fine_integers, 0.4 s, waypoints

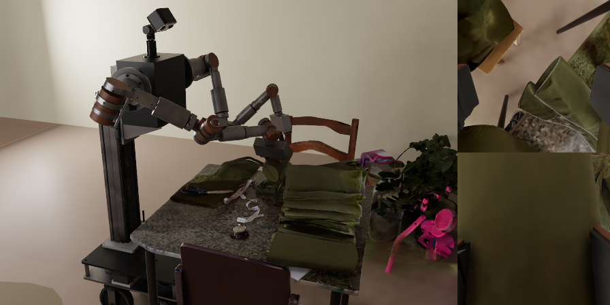R 476 171 143, 2 59 -80, 100 -5 -1, 51. L 463 450 154, 27 1 -96, 63 -76 17, 72. Camera 940 -1742 900, -32 88 -34, 94 34 0
47614,17101,14303,-19125,-18050,-6194,5111,46346,45047,15377,28419,10543,4059,7200

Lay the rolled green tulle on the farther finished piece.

47678,17142,13237,-19093,-18104,-6200,1026,46346,45047,15377,28403,10546,4083,7200
